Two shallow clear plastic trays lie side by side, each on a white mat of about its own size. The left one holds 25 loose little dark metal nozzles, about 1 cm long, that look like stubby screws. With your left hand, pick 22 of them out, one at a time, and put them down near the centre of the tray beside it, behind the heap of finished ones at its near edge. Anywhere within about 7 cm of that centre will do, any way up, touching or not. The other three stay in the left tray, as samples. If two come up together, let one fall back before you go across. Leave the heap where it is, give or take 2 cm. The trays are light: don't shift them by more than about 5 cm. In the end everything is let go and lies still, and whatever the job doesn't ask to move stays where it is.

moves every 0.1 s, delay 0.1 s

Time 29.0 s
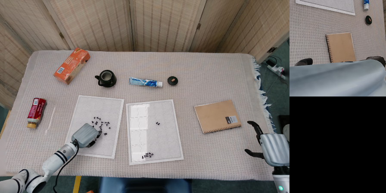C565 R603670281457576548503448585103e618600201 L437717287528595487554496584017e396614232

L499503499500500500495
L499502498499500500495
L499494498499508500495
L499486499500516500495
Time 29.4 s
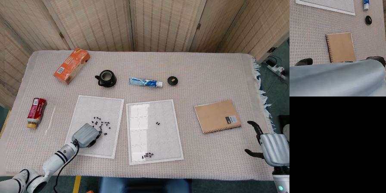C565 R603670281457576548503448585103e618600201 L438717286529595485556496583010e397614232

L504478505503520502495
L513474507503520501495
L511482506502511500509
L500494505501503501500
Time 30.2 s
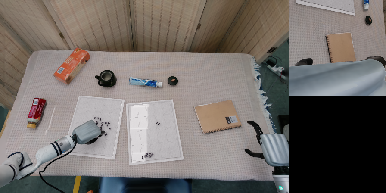C565 R603670281457576548503448585103e618600201 L442709287525595479576495565010e400606239

L520486505501499501500
L540473509502499502500
L553465511501499500500
L550467510500498501500
L544480508
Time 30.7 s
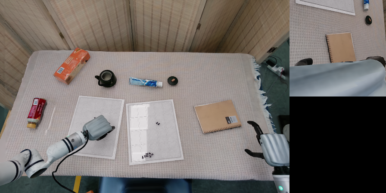C565 R603670281457576548503448585103e618600201 L457699291521596483575495566010e402598242

L539492506500498500500
L533499504
L538500502
L538501505500499500500
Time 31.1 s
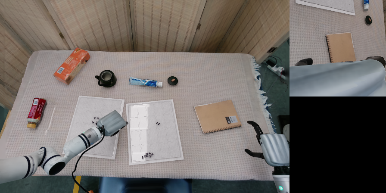C565 R603670281457576548503448585103e618600201 L472695295520597484573496568010e407596246

L536502504
L537503503499499499500
L537505506501499501500
L536505506
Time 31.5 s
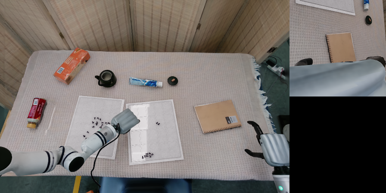C565 R603670281457576548503448585103e618600201 L485697298519597485572497569010e417599252

L536507505500499500500
L535509506
L535508504501499500500
L533511505
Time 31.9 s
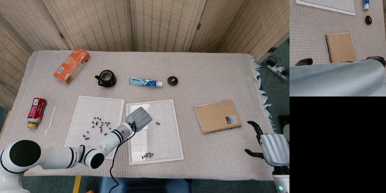C565 R603670281457576548503448585103e618600201 L499700301518597486571497570010e430603256

L534514505501499500500
L532514504
L529516502500500501500
L523517503
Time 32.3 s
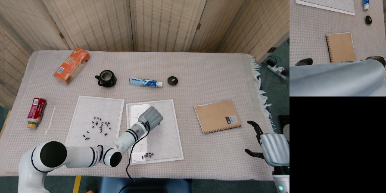C565 R603670281457576548503448585103e618600201 L511705304517598488570497571010e442609256

L520516501500499501500
L516514501
L513510500
L508509500
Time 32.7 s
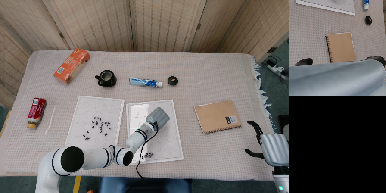C565 R603670281457576548503448585103e618600201 L518711305515598489569497572010e451615255

L505509500501499500500
L504509499
L504508498
L503507499
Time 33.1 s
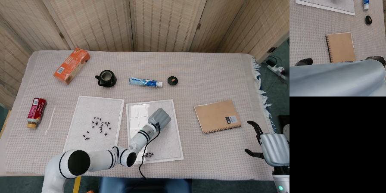C565 R603670281457576548503448585103e618600201 L520714305515598490569497573010e453618253

L503508499500500501500
L502507499
L502504499
L501502499
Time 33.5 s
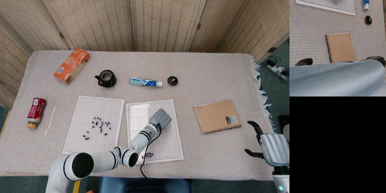C565 R603670281457576548503448585103e618600201 L521716306514598490569497573010e455620252

hold
hold
L501494499499500499518
L501487499499501499518
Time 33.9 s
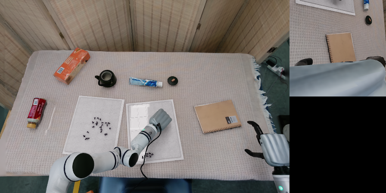C565 R603670281457576548503448585103e618600201 L521716305515598490569497572011e454620252

L489475502499501498508
L477466502
L460464504499500498500
L451466502
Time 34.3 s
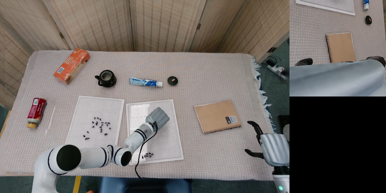C565 R603670281457576548503448585103e618600201 L516706304517598487570497571016e446610256

L445468502499500499500
L447467500499501498500
L451481501
L458494501499500500500
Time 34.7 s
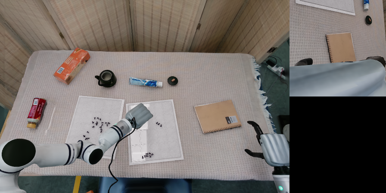C565 R603670281457576548503448585103e618600201 L495694303519597485572497570016e426599255

L463501498
L462503500500501499500
L462506500
L460509501499500500500
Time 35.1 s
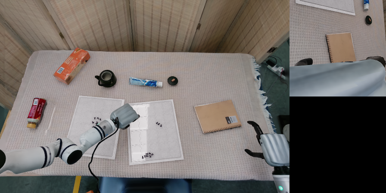C565 R603670281457576548503448585103e618600201 L481694302520596483573496568016e412598249

L463511501
L463515502501501501500
L465517500500501500500
L469522499
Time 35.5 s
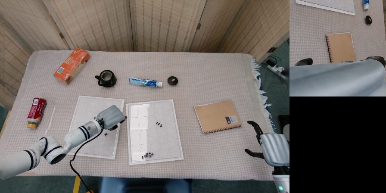C565 R603670281457576548503448585103e618600201 L466699302522596481573497568016e405602244

L475524499500501500500
L482522497
L486517499
L492515499499501499500
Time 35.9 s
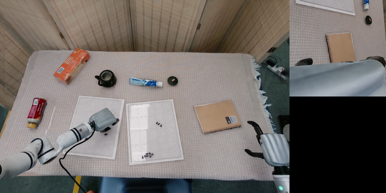C565 R603670281457576548503448585103e618600201 L457708301522596481574497568017e405607243

L496514499
L498512499
L499510498499501499500
L498508499
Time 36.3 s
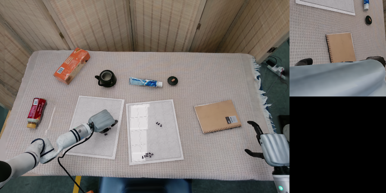C565 R603670281457576548503448585103e618600201 L455713301523595480574497567017e407612243

L499505499
L500505499
L500507499
L500509499
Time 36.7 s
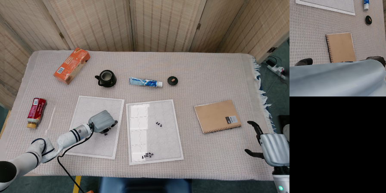C565 R603670281457576548503448585103e618600201 L455715301523595479575497566017e408615243

L500506499
L500502498
hold
hold
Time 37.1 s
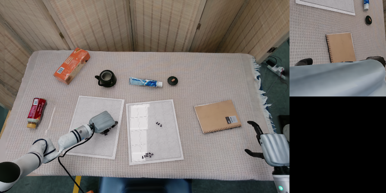C565 R603670281457576548503448585103e618600201 L455717301523595479575497566017e409617243

hold
hold
hold
hold
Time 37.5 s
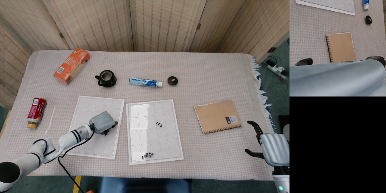C565 R603670281457576548503448585103e618600201 L455717301523595479575497566017e409617243

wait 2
L500501501500500500495
L500502501500500500495
L501503499500500500495
L501504498500500500495
L501503499500500500495
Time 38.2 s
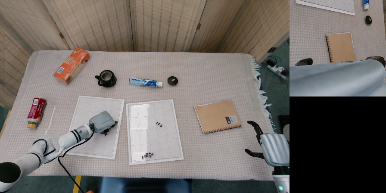C565 R603670281457576548503448585103e618600201 L454717301523595480574496567015e409617243

L501502499499500500495
L500494499500503500495
L500487499501506499500
L505478517501506499500
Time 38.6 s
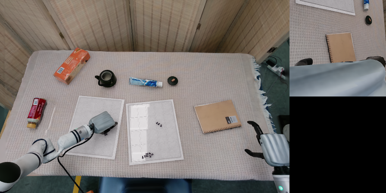C565 R603670281457576548503448585103e618600201 L455716300523595479576496565004e410617243

L510475533501506500500
L508482526502505501500
L504497507502503501500
L501503497
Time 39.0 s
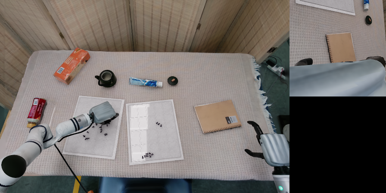C565 R603670281457576548503448585103e618600201 L457708309523595479580495560004e414614247

L501502498
hold
hold
L521488500500498501500
L542474502501497502500
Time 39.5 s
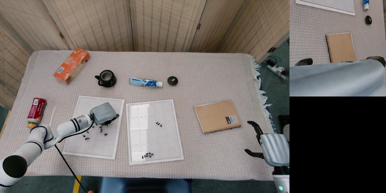C565 R603670281457576548503448585103e618600201 L458708309522595479580495560004e414613247

L554463503501497500500
L550465502501496501500
L544481500500496501500
L541494499499497500500
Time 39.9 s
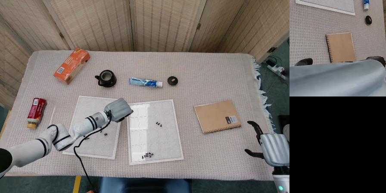C565 R603670281457576548503448585103e618600201 L477696311519597484577495563004e414602250

L532502497499497500500
L535505497499498500500
L536509498499497500500
L534508498
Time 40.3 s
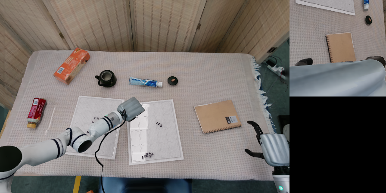C565 R603670281457576548503448585103e618600201 L491697311518597485575496566004e420605252

L531512498500498500500
L530516501501497502500
L529516498
L524518498501499501500
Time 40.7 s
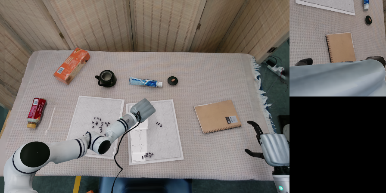C565 R603670281457576548503448585103e618600201 L503702312517597486572497569004e433608256

L518520500502498502500
L516519498
L513515499
L509511499500499500500
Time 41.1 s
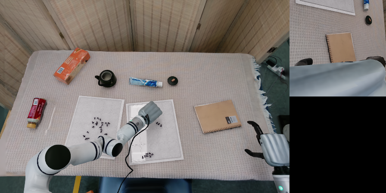C565 R603670281457576548503448585103e618600201 L510709312516598488571497571004e442614255

L507509498501499501500
L504508500
L502508500500499500500
L502508499500499501500
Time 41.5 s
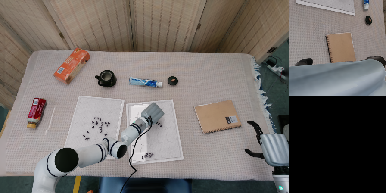C565 R603670281457576548503448585103e618600201 L512713312515598489570497571004e446618254

L502509499
L503508499501499500500
L502507499
L501504498
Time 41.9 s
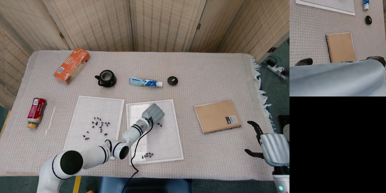C565 R603670281457576548503448585103e618600201 L513716312515598490569497572004e448621252

hold
hold
hold
L499494500499497500524
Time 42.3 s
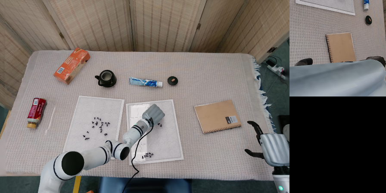C565 R603670281457576548503448585103e618600201 L513716312515598490569497573004e448621252

L499487500499495499524
L491474499500495498512
L480467497500495498505
L464464495500494498500
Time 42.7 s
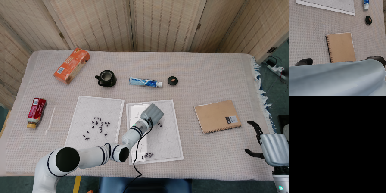C565 R603670281457576548503448585103e618600201 L510710310517598490564497577017e445615254

L453466492500494499500
L448467491500494499500
L449467491500494498500
L454479492500495499500
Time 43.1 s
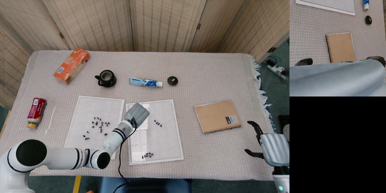C565 R603670281457576548503448585103e618600201 L493697305520597490558496581017e430602256

L460491493500496499500
L466498492499496499500
L465500493500496499500
L465500492500496499500
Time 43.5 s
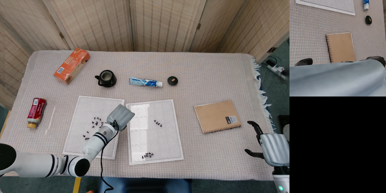C565 R603670281457576548503448585103e618600201 L477693301523597491553495585017e417597252

L464502492499496500500
L465503493500496499500
L464505492500496499500
L465506491499496500500
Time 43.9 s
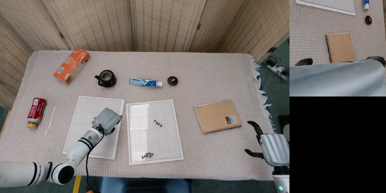C565 R603670281457576548503448585103e618600201 L463694298525597492548495587017e407597246

L466507492500496500500
L466509492500496499500
L465509492499496499500
L465511493500497500500
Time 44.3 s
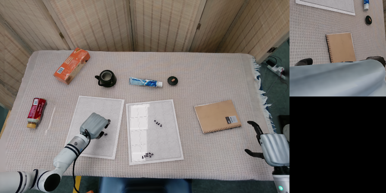C565 R603670281457576548503448585103e618600201 L450697294527596492543495590017e399599240

L465514493500497500500
L467515492499496500500
L471518492499496500500
L476520493500497500500
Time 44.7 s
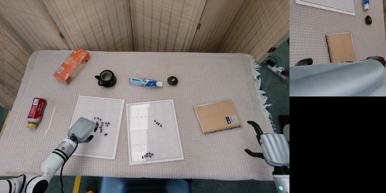C565 R603670281457576548503448585103e618600201 L437703291529596493538495592017e394602234

L480519494500497500500
L485515496
L490513498500498499500
L495512499500498499500
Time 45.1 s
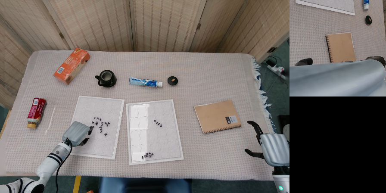C565 R603670281457576548503448585103e618600201 L429710289530595494535495594017e393607230

L498511498499498499500
L498509499
L497509499500498500500
L499506499
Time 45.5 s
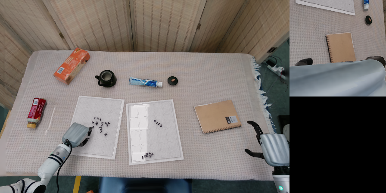C565 R603670281457576548503448585103e618600201 L428714288531595495532495595017e393611229

L501505499
L500506501
L500507501
L501505500
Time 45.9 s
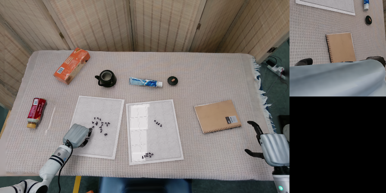C565 R603670281457576548503448585103e618600201 L427716288531595495531495595017e394613229

L501502499
hold
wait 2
L500501500500500500495
L500502500500500500495
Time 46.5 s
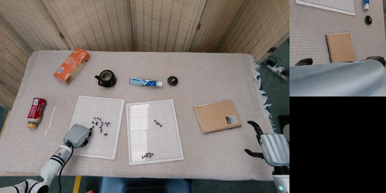C565 R603670281457576548503448585103e618600201 L428717288531595495531495595017e394614229

L500503500500500500495
L500503500500500500495
L500503499499500500495
L499502499499500500495
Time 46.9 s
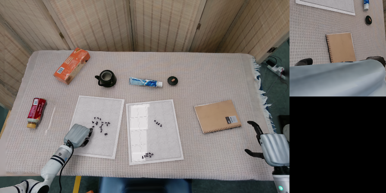C565 R603670281457576548503448585103e618600201 L428717289531595496531494595013e394615229

L500494499499500500495
L500486500500500500495
L512480504
L525477506
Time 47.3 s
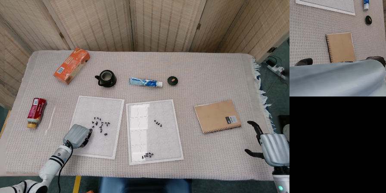C565 R603670281457576548503448585103e618600201 L428715288530595494531496595008e394612229

L535476507
L534476507500500499509
L520485505
L507494503
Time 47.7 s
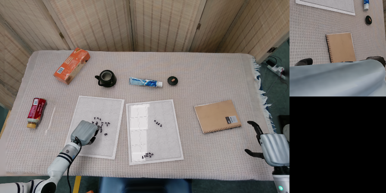C565 R603670281457576548503448585103e618600201 L440706290530595494532496595008e395607233

L498499501
hold
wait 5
L520487507501503501500
L540474513501506502500
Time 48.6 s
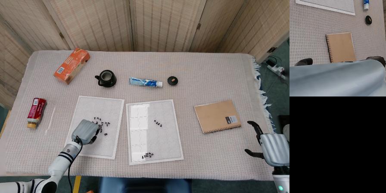C565 R603670281457576548503448585103e618600201 L441705290530595494532496595008e396606235

L554465517501508500500
L551466515501508501500
L545480513501507501500
L540493511501506500500
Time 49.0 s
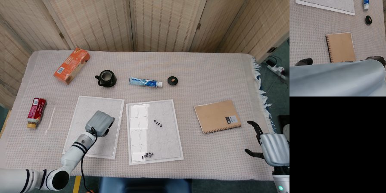C565 R603670281457576548503448585103e618600201 L460693297526596493541495591008e404599244

L536501509500505501500
L537503509500505501500
L538504510501506501500
L537506509500506501500
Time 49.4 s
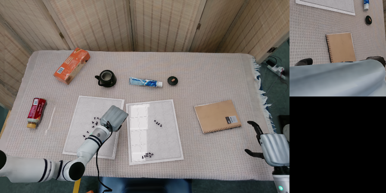C565 R603670281457576548503448585103e618600201 L474693301524597492548495588008e414599251

L536509509500505501500
L536511509501505501500
L536512507500506501500
L535515507500506501500
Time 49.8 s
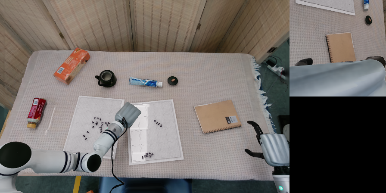C565 R603670281457576548503448585103e618600201 L488696306521597492554495584008e425603255

L533517508500505501500
L533519506500505501500
L529521505500505501500
L523522503500505501500
